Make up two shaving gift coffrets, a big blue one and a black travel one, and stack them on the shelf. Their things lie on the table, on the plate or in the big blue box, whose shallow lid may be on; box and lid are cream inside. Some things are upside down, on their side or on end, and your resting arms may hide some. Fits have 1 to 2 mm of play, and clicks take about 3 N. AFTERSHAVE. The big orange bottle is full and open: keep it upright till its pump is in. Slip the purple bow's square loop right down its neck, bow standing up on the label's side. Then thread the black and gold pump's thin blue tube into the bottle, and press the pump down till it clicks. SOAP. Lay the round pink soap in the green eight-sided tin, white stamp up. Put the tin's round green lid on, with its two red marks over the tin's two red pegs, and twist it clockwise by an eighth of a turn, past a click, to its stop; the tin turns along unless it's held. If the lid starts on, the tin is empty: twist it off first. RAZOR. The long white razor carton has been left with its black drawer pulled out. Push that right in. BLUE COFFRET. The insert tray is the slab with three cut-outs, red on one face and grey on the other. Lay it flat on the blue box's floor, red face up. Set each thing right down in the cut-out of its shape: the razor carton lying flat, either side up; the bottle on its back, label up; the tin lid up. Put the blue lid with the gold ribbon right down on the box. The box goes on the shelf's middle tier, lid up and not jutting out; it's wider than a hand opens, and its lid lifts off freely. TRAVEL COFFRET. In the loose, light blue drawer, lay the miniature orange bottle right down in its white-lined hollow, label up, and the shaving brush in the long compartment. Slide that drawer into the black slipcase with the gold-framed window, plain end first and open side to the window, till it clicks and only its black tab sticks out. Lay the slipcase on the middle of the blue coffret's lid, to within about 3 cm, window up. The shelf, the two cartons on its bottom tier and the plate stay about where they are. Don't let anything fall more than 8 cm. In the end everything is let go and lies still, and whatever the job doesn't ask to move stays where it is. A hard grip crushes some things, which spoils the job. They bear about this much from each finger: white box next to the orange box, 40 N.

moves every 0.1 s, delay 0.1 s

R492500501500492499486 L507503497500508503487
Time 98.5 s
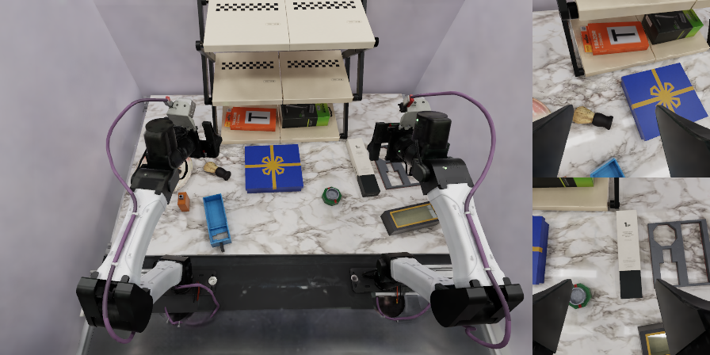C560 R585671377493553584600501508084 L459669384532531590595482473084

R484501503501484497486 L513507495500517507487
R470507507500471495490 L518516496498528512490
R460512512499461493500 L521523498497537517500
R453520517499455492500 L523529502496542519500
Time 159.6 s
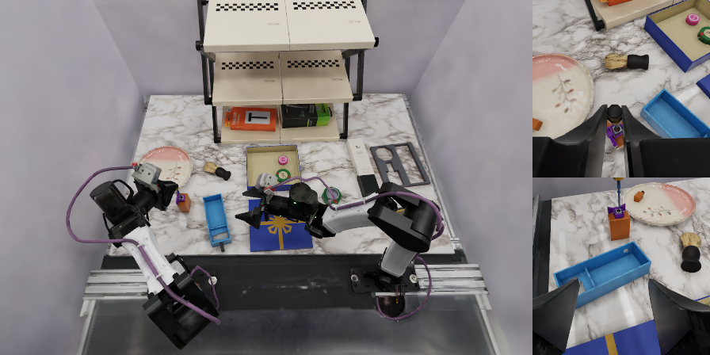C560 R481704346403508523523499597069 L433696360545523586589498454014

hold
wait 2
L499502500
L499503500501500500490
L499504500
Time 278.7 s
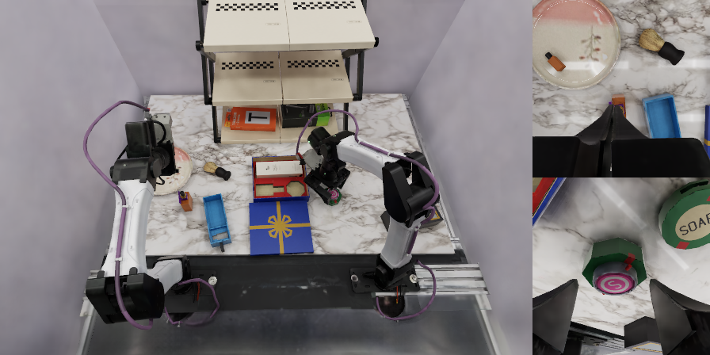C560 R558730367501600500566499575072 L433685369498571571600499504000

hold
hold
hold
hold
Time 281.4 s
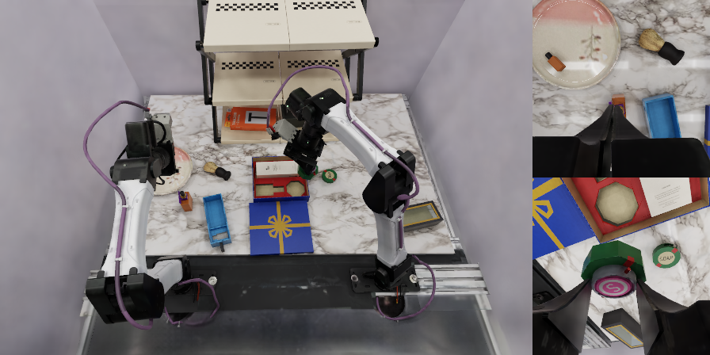C560 R533701375481598496532510594043 L433685369498571571600499504000

R477543503499488506490
R486536502499492504490
R490532502500495504490
R491526502500497504490
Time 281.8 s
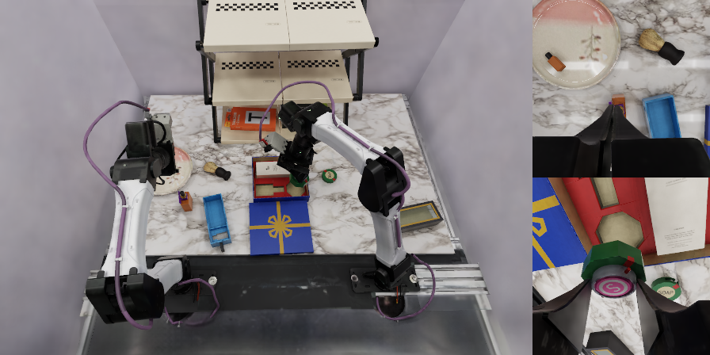C560 R529713376479597491522513597043 L433685369498571571600499504000

R492523500500498503490
R492515500500498502490
R492512500
R494508499
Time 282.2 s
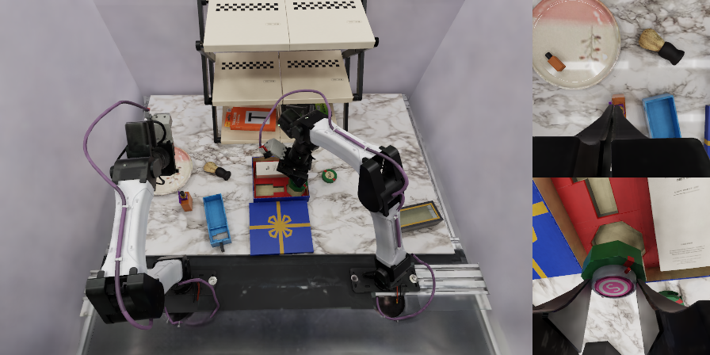C560 R528720375479597490520514597043 L433685369498571571600499504000

R495508498498499501490
R495505498
R494502499
R494502498
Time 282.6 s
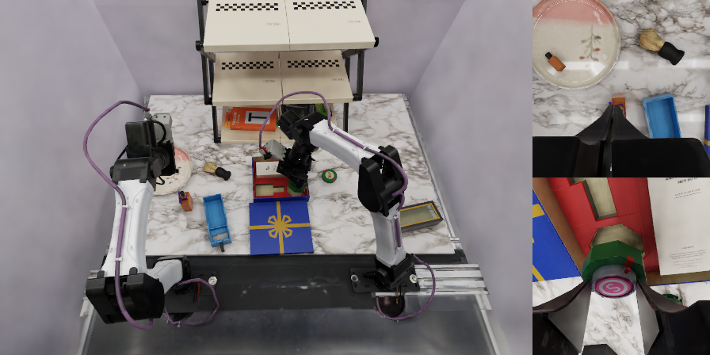C560 R528721375479597490520514597043 L433685369498571571600499504000

R494502499
R495501500
R495500500
R496498501
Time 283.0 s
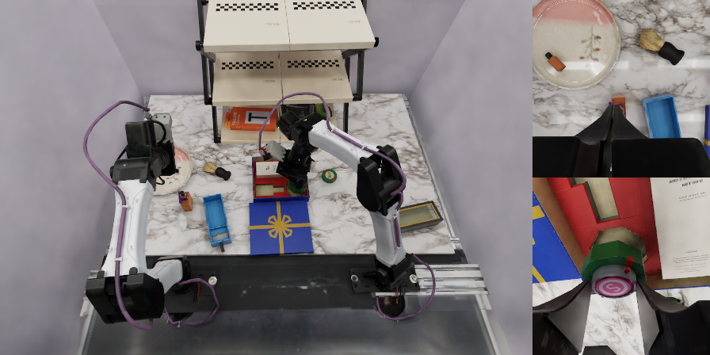C560 R528722375478597489520516597043 L433685369498571571600499504000

R496497502
R496497502
R498498501
hold
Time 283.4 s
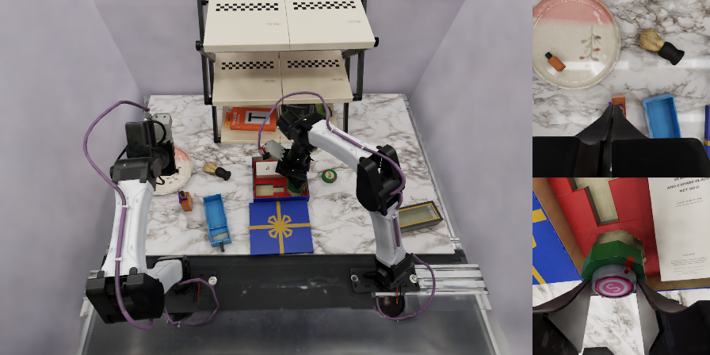C560 R527722375477597489519515597043 L433685369498571571600499504000

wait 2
R499501499501499500490
R497503499502499500490
R496504497
R497505496
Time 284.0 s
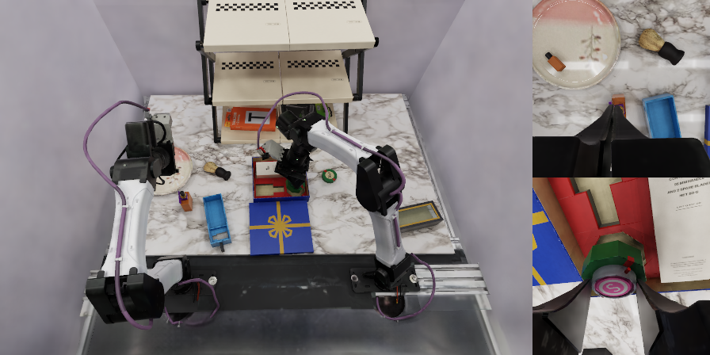C560 R526722375477597490518515597043 L433685369498571571600499504000

R501508496
R504510496
R505511496
R505511497
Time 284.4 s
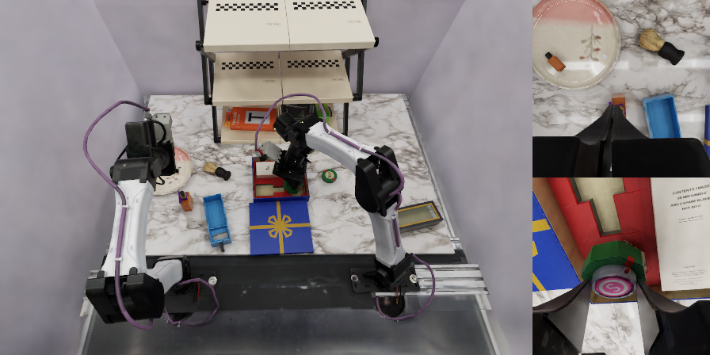C560 R525723375476597490517514598043 L433685369498571571600499504000

R505511496
R506511496499501498490
R507509497
R509506499
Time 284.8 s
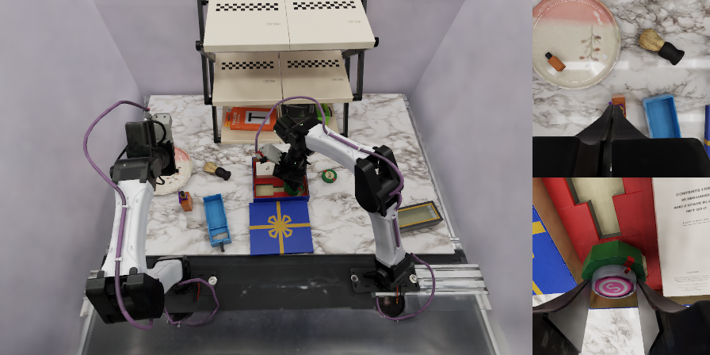C560 R525725375476597490517514598043 L433685369498571571600499504000

R510505500
R512505500
R512505500
R514505500
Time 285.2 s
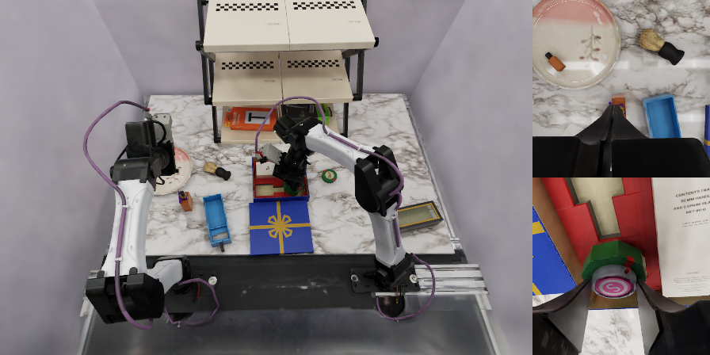C560 R525725375476597490516514598043 L433685369498571571600499504000

R515505500
R514505500
R513505499500502497490
R513504499501503495490
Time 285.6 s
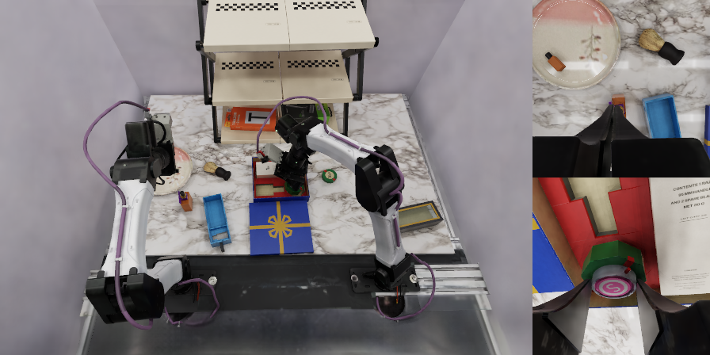C560 R526726375476597490516514598043 L433685369498571571600499504000

R511505499503503492490
R509504500504503490490
R506504501506503488490
R505504501506503487490
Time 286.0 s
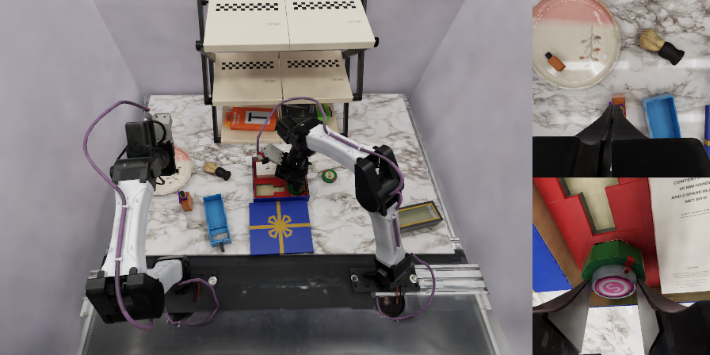C560 R527726376480598492517511598043 L433685369498571571600499504000

R504504501506503487490
R504505502506503487490
R504506501505504487490
R504508501505504487490
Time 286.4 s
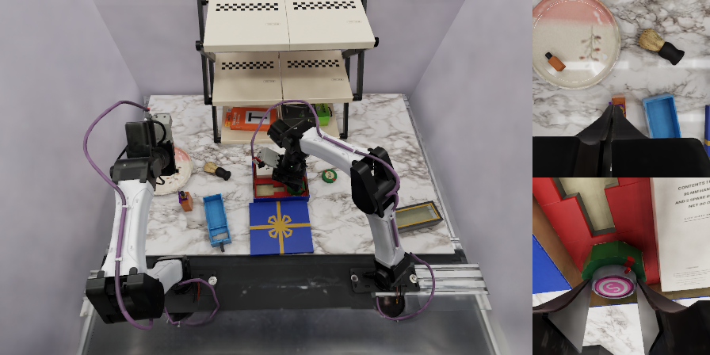C560 R526726375489599497517504599043 L433685369498571571600499504000

R504510500504504490490
R504513500503503492490
R504514499501503495490
R504514499500503496490
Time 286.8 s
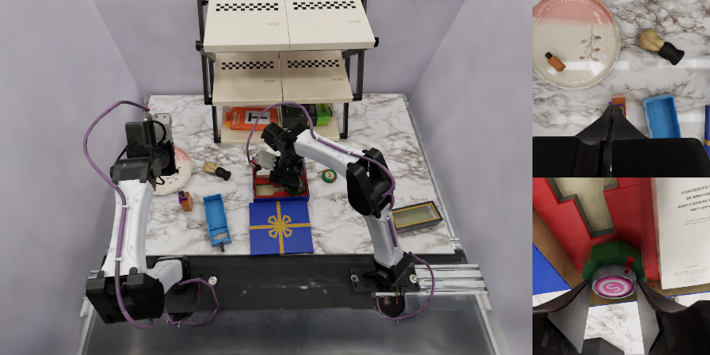C560 R526726375496600501517500599043 L433685369498571571600499504000

R504514499500503496490
R504514499500503496490
R500500500500500500490
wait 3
R501500499
R502498498499500499490
R502495498
R502492498
R501490500
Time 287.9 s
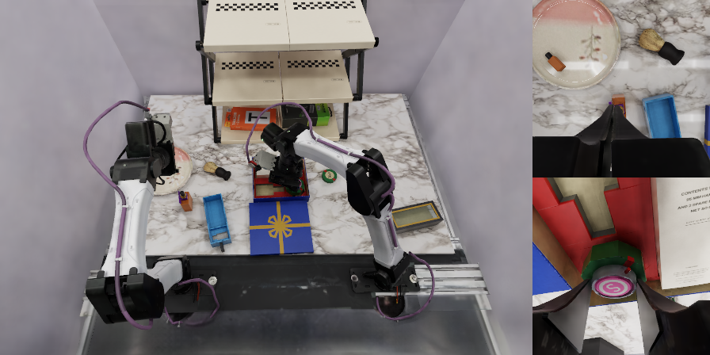C560 R526726375495600501516500599043 L433685369498571571600499504000

R502490500500500499490
R502493500499500500490
R502496498498500501490
R502497497496500504490
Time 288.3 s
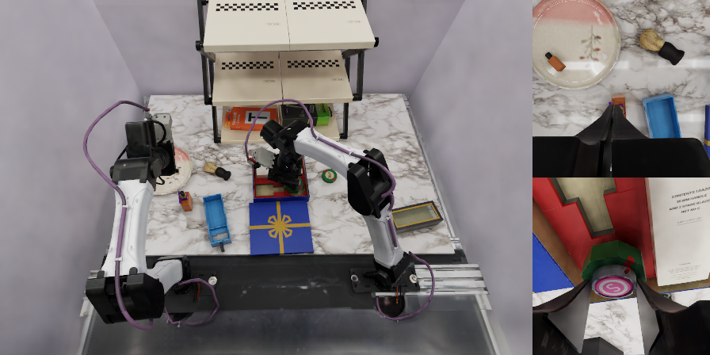C560 R524724375493600501516500599043 L433685369498571571600499504000

R502496498495500507490
R503495498494501509490
R506494500494502510490
R509493501494503510490
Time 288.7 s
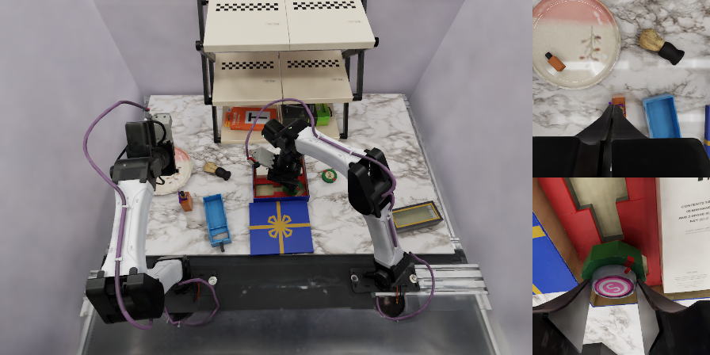C560 R523724374487599496515506599043 L433685369498571571600499504000

R509493500495502509490
R508492499496502507490
R507491499498501506490
R506490499500501504490
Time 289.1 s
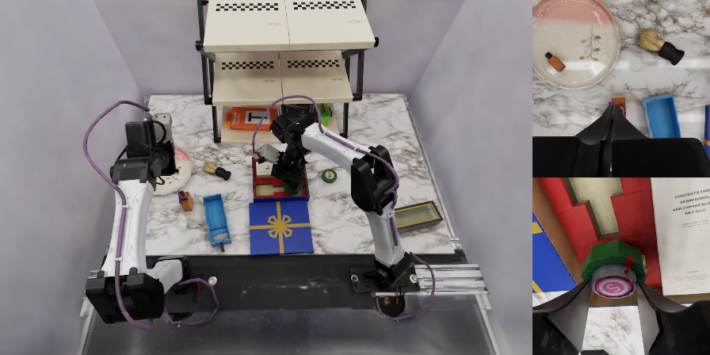C560 R524725375480597490517514598043 L433685369498571571600499504000

R507491498
R507491498
R507490499
R506488500
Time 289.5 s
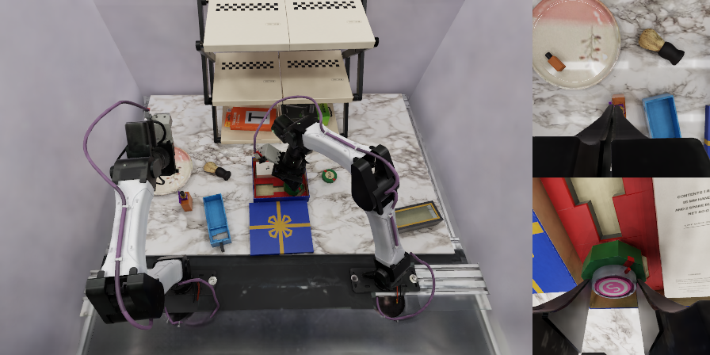C560 R525725375479597488517515597043 L433685369498571571600499504000

R506488500
R505489500
R504491500
R502496500
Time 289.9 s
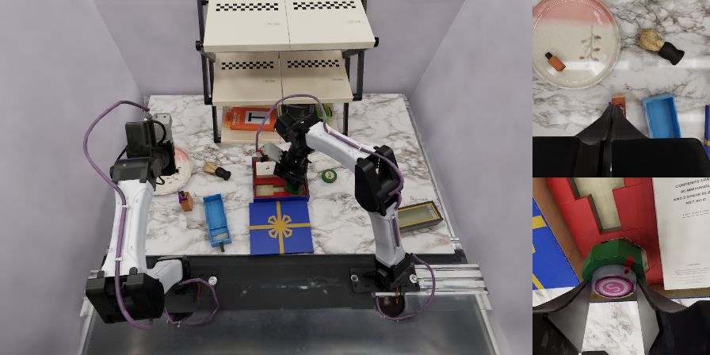C560 R526723375477597490518514597043 L433685369498571571600499504000

hold
R500504499
R500503499
R500503500
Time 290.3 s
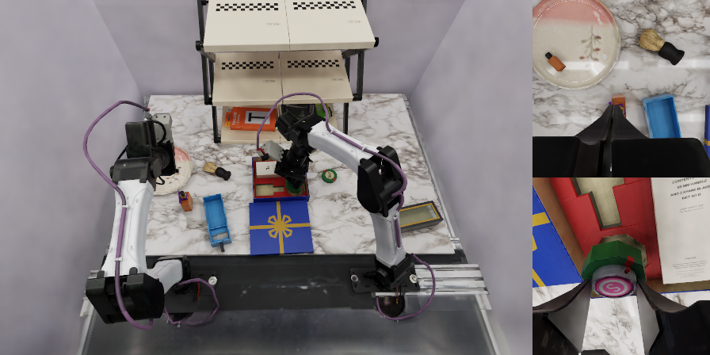C560 R526722375477597491518513598043 L433685369498571571600499504000

R500503500
R500503500
R500503500
R500503500
R500503500
R500503500
R500502500
R500502500
R500502500
R500502500
R499502500
R499502500
R499502500
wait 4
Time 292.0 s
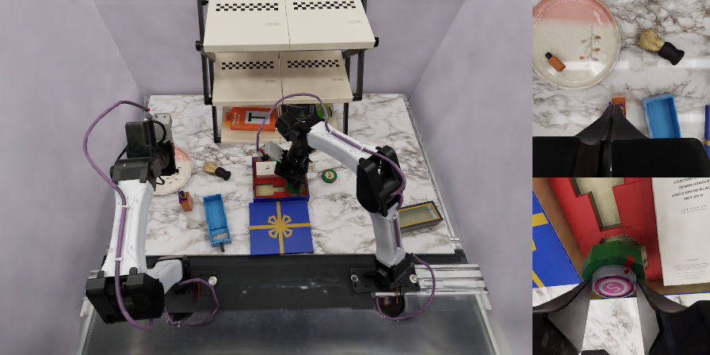C560 R526722375477597490518514597043 L433685369498571571600499504000

R500502501
R500505501
R501506501
R501508500
R502511499
R503513498
R503513498498500499490
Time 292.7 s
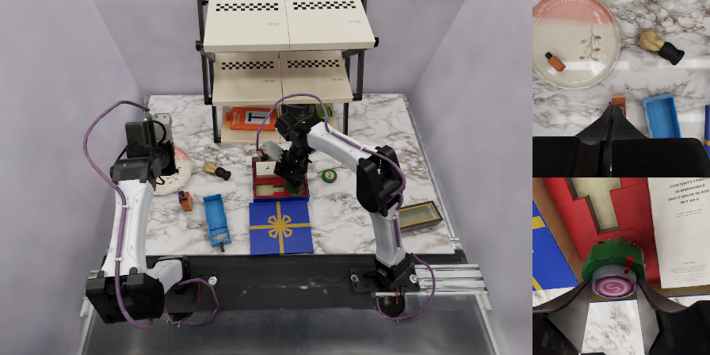C560 R526723375476597491518513598043 L433685369498571571600499504000

R503512497
R503510497498499499490
R505508497
R506506499
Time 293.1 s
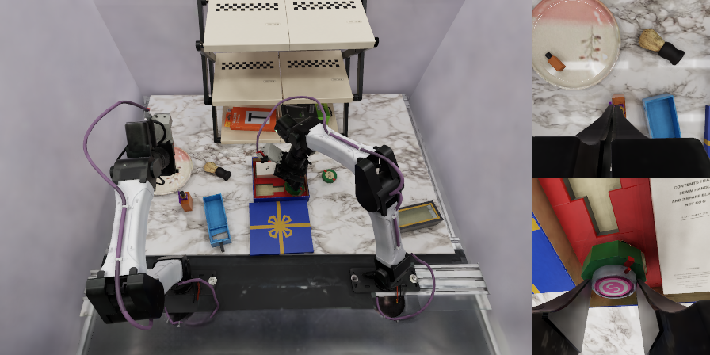C560 R526725375477597491518514597043 L433685369498571571600499504000

R507505499
R508505500
R509505500
R509505499
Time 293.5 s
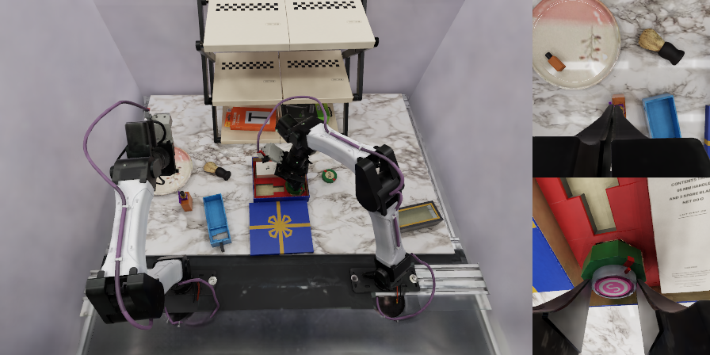C560 R526726376477597490517514598043 L433685369498571571600499504000

R509505499
R510505499
R509504500501501496490
R509504500502501494490
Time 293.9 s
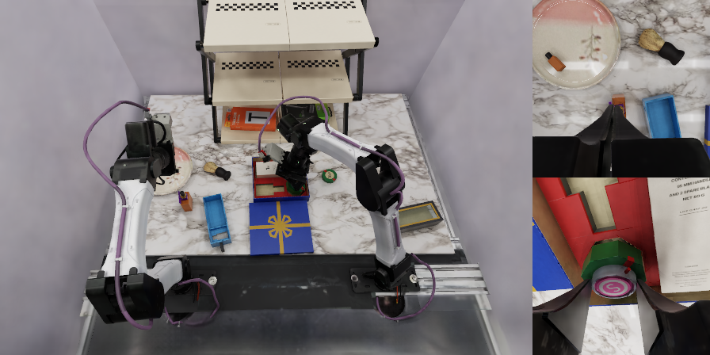C560 R527726376476597490517515597043 L433685369498571571600499504000

R506504500503501492490
R505505500505501489490
R504505501506501488490
R501504501507501487490
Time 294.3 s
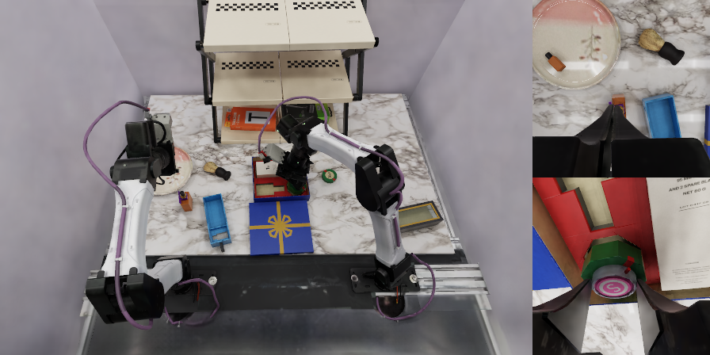C560 R528727376480598492518512598044 L433685369498571571600499504000

R500503502507502488490
R500502504507503488490
R501500504507503489490
R502500503507503489490
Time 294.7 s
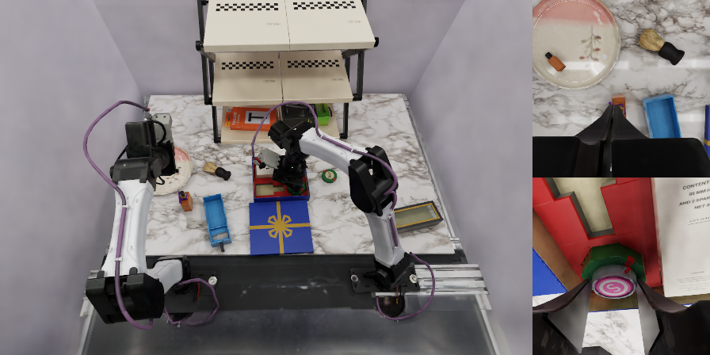C560 R527729376490599496517506598044 L433685369498571571600499504000

R501501501505502491490
R501503501504502493490
R501504500502501495490
R501503500502501496490
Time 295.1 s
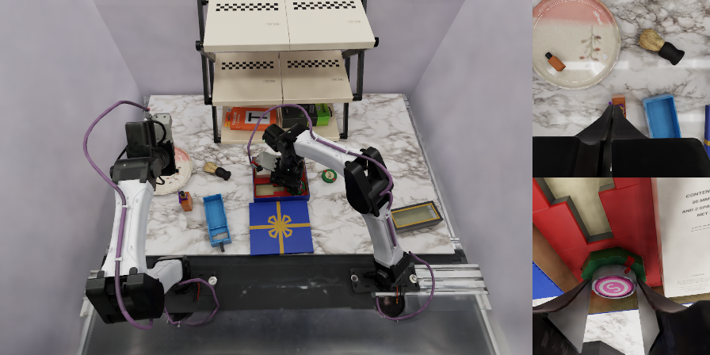C560 R527729376496600499518501598043 L433685369498571571600499504000

R501503500502501497490
R501503500501502497490
R501503501501502497490
R501503500501502497490
R501503500501501497490
